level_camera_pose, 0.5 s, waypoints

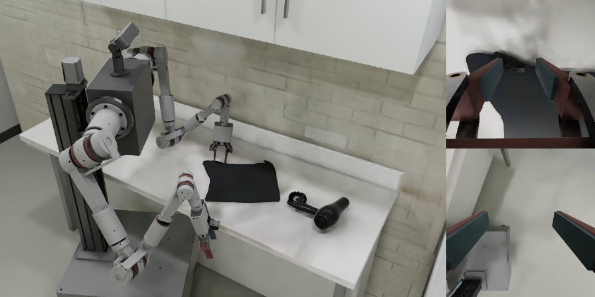R -38 1171 1102, 24 97 -1, -11 2 -99, 78. L -15 1264 1753, -9 99 -6, 100 9 -3, 44. Camera 1290, 0 56 83, 100 0 0
R491793525524597499489502401078 L496816688491599494600509497044

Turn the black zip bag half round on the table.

R491792525 L496817689490599494600510497044
